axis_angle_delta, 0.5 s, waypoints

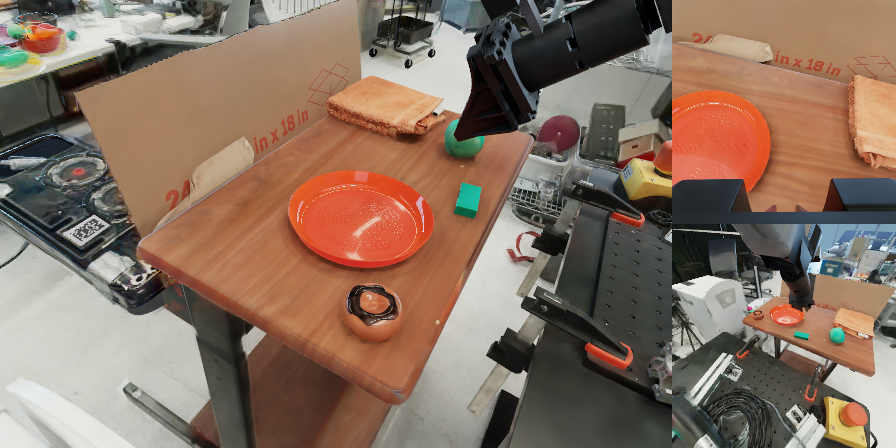R 504 15 114, 76 5 -65, 21 -96 18, 16. Camera 382 508 351, 39 -66 -64, -82 -56 7

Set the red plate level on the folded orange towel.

position: -1.5 16.2 -4.3; rotation: -0.43 0.20 0.88 39.2; gripper: 2.1
